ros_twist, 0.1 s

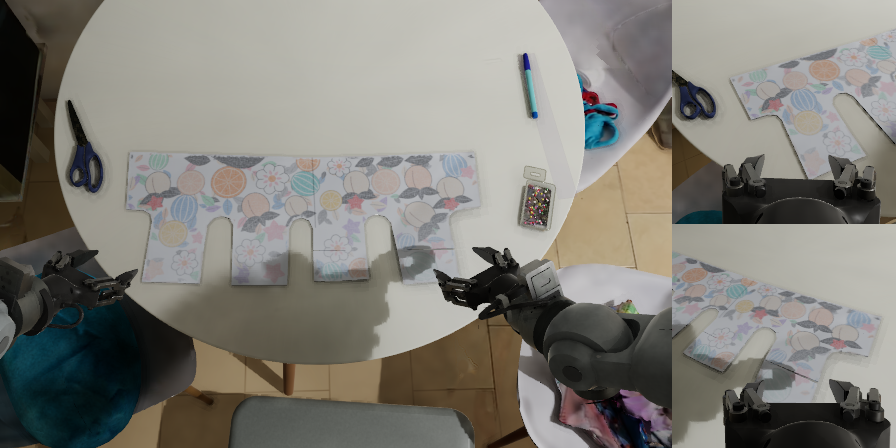R 441 -140 89, 55 38 -74, 54 -84 -2, 75. L 407 396 86, 59 -26 -77, -38 -92 2, 75. Camera 111 29 1058, 37 2 -93, 6 -100 0

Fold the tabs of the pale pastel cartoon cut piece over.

right_twist: {linear: {x: 0.003, y: 0.068, z: 0.003}, angular: {x: 0.00, y: 0.02, z: -0.14}}
right_gripper: {position: 0.067}
left_twist: {linear: {x: -0.002, y: -0.018, z: -0.010}, angular: {x: -0.04, y: 0.09, z: 0.08}}
left_gripper: {position: 0.066}
